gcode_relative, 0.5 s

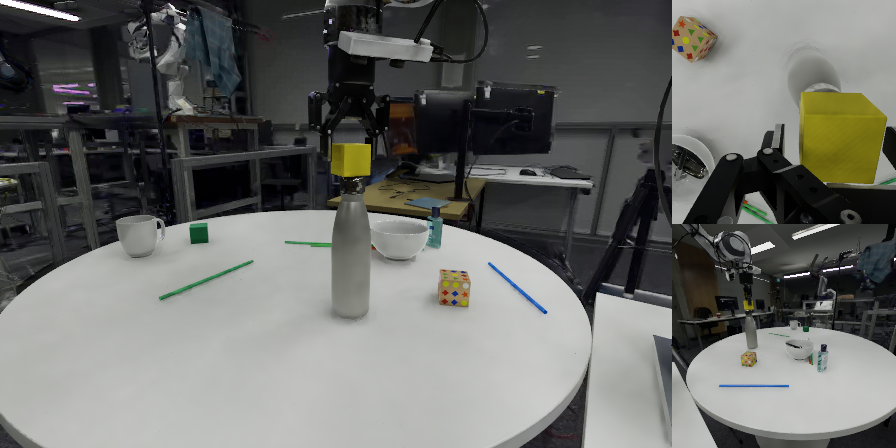R 531 93 281, 0 0 -100, 43 90 0, 76. Camera 185 591 328, 58 -77 -26, -80 -60 1

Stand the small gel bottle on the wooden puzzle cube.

G91 G1 X1.8 Y-31.2 Z61.4 A0.0 B0.0 C0.0 S76.2
